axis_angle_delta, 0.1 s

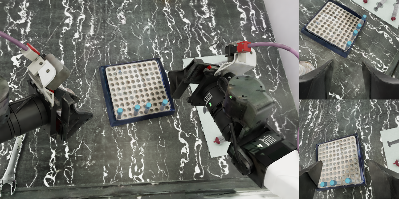R 329 -148 180, 91 27 -31, 16 -93 -34, 80. L 233 84 183, 58 -74 -35, -72 -66 21, 49. Camera 23 15 703, 41 -13 -90, 1 -99 14

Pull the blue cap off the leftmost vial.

right position: -3.0 5.3 1.5; rotation: -0.17 -0.93 0.31 16.1; gripper: 3.7
left position: 1.4 -4.8 -3.2; rotation: 0.02 -0.74 -0.67 20.4; gripper: 3.8
